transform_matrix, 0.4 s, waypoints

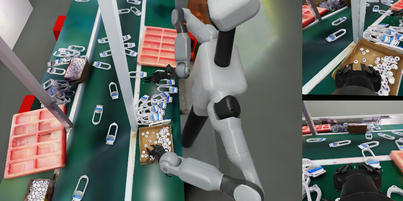R 374 -269 38, 87 -4 -49, -5 -100 0, 21. L 328 258 66, 40 -51 -76, -79 -62 0, 29. Camera 306 632 1272, 1 -51 -86, -100 -3 0
right matrix: 0.493 -0.048 0.869 0.374 -0.024 -0.999 -0.041 -0.269 0.870 0.000 -0.494 0.038; gripper: 0.021
left matrix: 0.470 -0.787 0.399 0.328 -0.601 -0.617 -0.508 0.258 0.646 -0.001 -0.763 0.066; gripper: 0.029

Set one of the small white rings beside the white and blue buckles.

right matrix: 0.454 -0.048 0.890 0.374 -0.018 -0.999 -0.045 -0.268 0.891 0.004 -0.455 0.033; gripper: 0.020
left matrix: 0.471 -0.787 0.399 0.327 -0.602 -0.617 -0.507 0.258 0.645 -0.001 -0.764 0.066; gripper: 0.028
